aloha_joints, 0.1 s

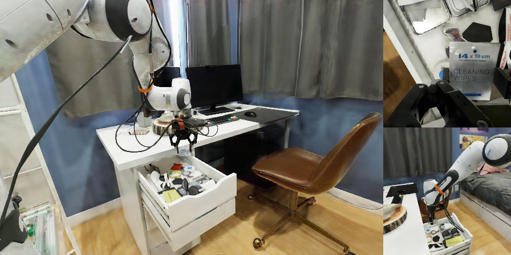R joints 15 50 14 -90 -15 138 -26, 608 327 4, -2 1 -100, -89 45 3, 55. Camera 138 -388 369, 57 77 -28, 79 -61 -6
[0.270, 0.872, 0.251, -1.570, -0.254, 2.414, -0.458, 0.67]

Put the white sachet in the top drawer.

[0.279, 0.956, 0.226, -1.556, -0.300, 2.497, -0.475, 0.49]
